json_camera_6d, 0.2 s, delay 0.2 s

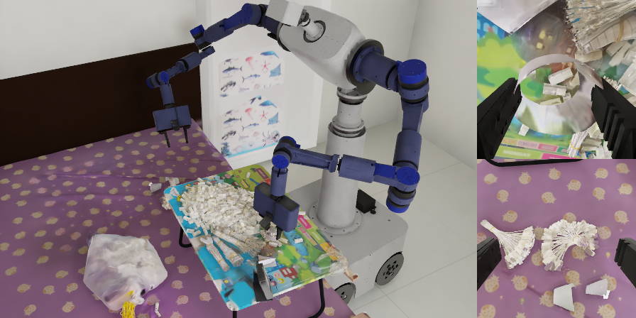R -259 -70 2181, 21 98 2, -93 21 -29, 73. L 108 230 1610, -4 80 60, -70 -45 56, 41. Camera 1452, 0 -83 -56
{"right": {"position": [-0.259, -0.070, 2.181], "rotation": [0.289, -0.039, -0.957, -0.933, 0.210, -0.290], "gripper": 0.073}, "left": {"position": [0.108, 0.230, 1.610], "rotation": [-0.716, 0.392, -0.577, -0.696, -0.452, 0.558], "gripper": 0.041}}

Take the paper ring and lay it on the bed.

{"right": {"position": [-0.225, -0.093, 2.098], "rotation": [0.247, -0.217, -0.944, -0.932, 0.213, -0.292], "gripper": 0.070}, "left": {"position": [0.075, 0.156, 1.628], "rotation": [-0.759, 0.407, -0.509, -0.624, -0.679, 0.387], "gripper": 0.000}}
